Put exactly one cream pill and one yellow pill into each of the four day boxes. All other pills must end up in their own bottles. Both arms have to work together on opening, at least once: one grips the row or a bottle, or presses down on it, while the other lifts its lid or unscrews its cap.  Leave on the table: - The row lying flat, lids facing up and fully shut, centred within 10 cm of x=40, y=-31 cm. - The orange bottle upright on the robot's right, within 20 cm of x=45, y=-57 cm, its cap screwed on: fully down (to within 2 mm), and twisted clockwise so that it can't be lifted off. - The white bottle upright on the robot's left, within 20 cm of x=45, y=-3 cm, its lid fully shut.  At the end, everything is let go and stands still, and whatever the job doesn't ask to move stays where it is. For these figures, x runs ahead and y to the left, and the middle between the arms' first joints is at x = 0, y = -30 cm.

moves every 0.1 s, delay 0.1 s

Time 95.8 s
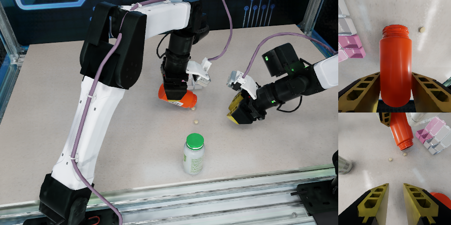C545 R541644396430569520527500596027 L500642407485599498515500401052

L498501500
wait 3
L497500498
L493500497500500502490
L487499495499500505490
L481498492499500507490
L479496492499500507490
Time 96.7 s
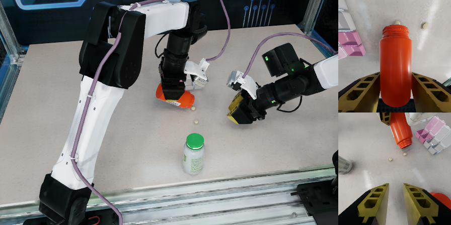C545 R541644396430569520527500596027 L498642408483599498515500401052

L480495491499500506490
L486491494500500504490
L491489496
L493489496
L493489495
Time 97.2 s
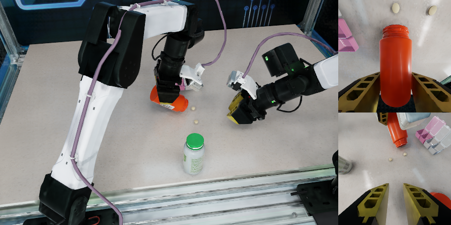C545 R541644396430569520527500596027 L494644406478597496515499401052

L493489496
L493489496
L495490496
L498491498
L500494499
L501498500
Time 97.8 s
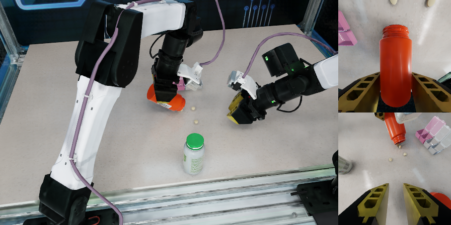C545 R541644396430569520527500596027 L492641405476597496515500401052

hold
L501502500
L501502501
L501502501
L502501501
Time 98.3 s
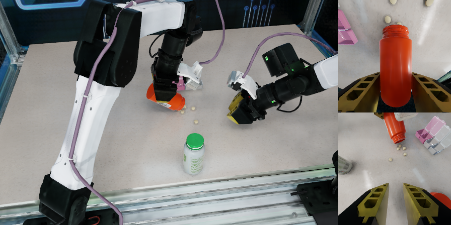C545 R541644396430569520527500596027 L492641405476597496515500401052

L502501501
L501501501
L502501501
L502501501
L501501501
L501501501
L502501501
L502501501
L501501501
L501501501
L499501501501499494490
L496501500502499489490
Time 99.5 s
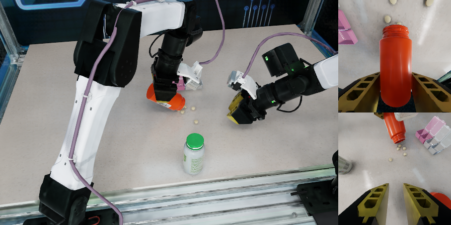C545 R541644396430569520527500596027 L492641405476597496515500401052

L489499499505498476490
L487494501508498465490
R494497501498504497500 L487492503512497456490
R488494503495509494500 L492492509515497452490
R473485506489521486500 L490497508519498449490
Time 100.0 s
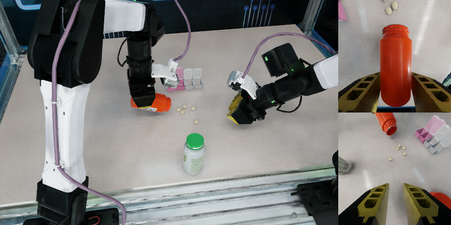C545 R541644396431570520528500596027 L480642399504600497523496403052

R462476512485532479500 L487498508523497447490
R458475515481541473500 L473498506532495445490
R468487514476548467500 L462495507540492444490
R491504508477544468500 L453492507547490446490
R507512501481537470500 L449487509551490448490
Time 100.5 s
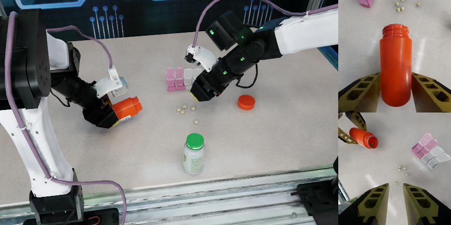C545 R517629401451583526556507582027 L462648392557578525544496410052

R523518494486525476500 L462481511548494459490
R523517493491515482500 L474481510541498468490
R520515493495508487500 L493479508531503481490
R513511495497504490500 L501481507522504489490
R508510497498502492500 L504483506515504493490
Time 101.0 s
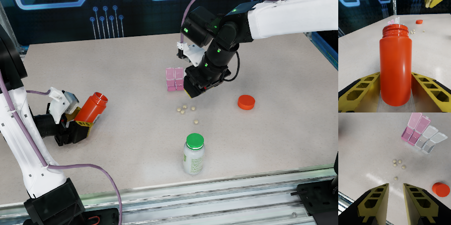C545 R519630401473593524576505565027 L447647393575534557558509419052

R506509497498501493500 L503488505510503495490
R504507498499501494500 L502490504508502495490
R502504499499500496500 L502492504506501495490
L501493504504501495490
L500495503503501497490
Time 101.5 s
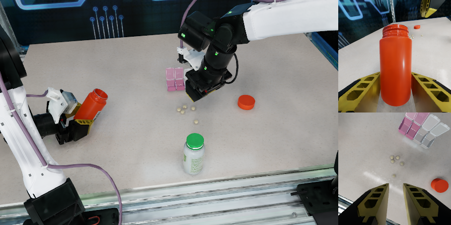C545 R521632400479595523577501563027 L447644393577527558556515419052

L500497503
L499498502
hold
hold
hold
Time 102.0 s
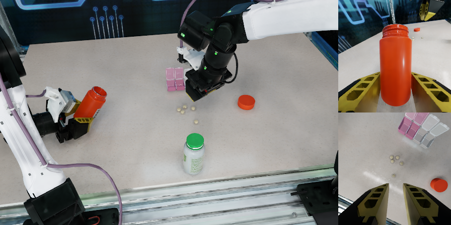C545 R521632400480595523577501563027 L447643394578523559556517419052

hold
L501501499
L501501499
L501501499
hold
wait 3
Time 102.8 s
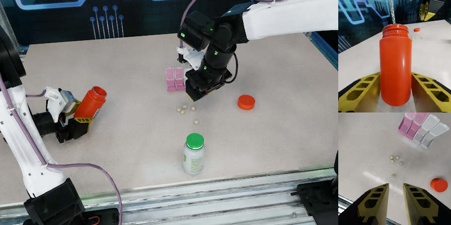C545 R521632400480595523577501563027 L447643394578523558556516419052

R499508499497500498500
R499517498493500495500
R500533494487500490505
R502546489481500486505
R504544488482500488500
R506537487485500491500
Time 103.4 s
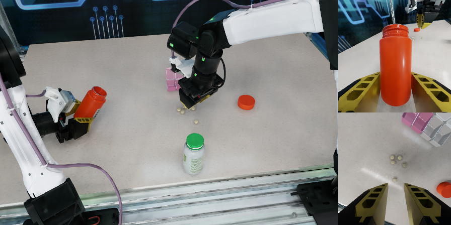C545 R518642401489598514577500564031 L447643394578523558556516419052

R508523489490501495500
R505515493494501498500
R504512495496501499500
R504514496496501500500
R504515496497501500500
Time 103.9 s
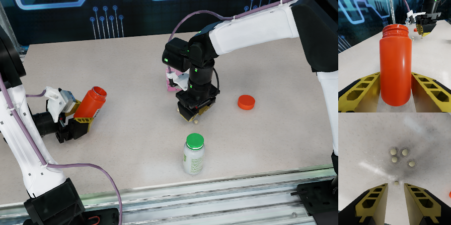C545 R519650399495600506577500564031 L447643394578523558556516419052

R505516496497501500500
R506516495497501499500
R506515495496501499500
R506512495496501499500
R507510495496501499500
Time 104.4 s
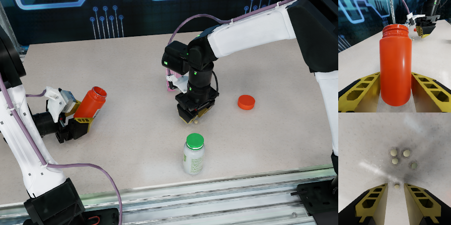C545 R518653399495600506577500564031 L447643394578524558556516419052

R507509495497501499500
R507509495497501499500
R506508495497501499500
R504505498
R502502499
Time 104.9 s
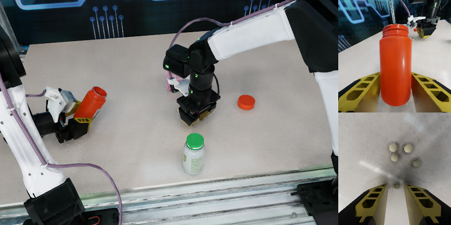C545 R520655397496600504577501564031 L447643394578524558556516419052

R502502500
R502502500
R502502499
R502502499
R502502500500500500476
R502502500500500500476
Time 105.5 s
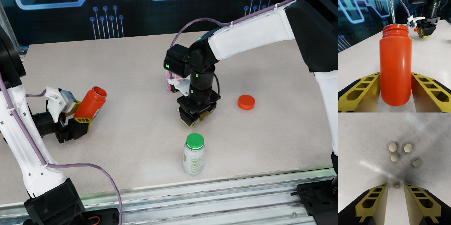C545 R520655398495600503577502564025 L447643394578524558556516419052

R502502499500500499488
R502502498
R502502498
R502502498
R502497498
R502492498
R502479498
R500466499
R500458499
R498454501
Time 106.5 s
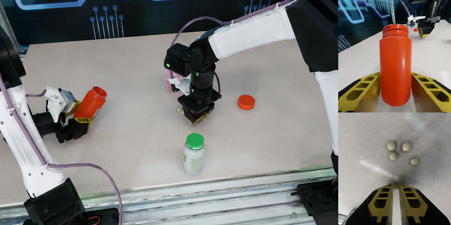C545 R520653398496600503577501563009 L447643394578524558556516419052

R500461508505502503500
R502466516509504505500
R504468539518510511500
R504469560527515516500
R504469578536519520500
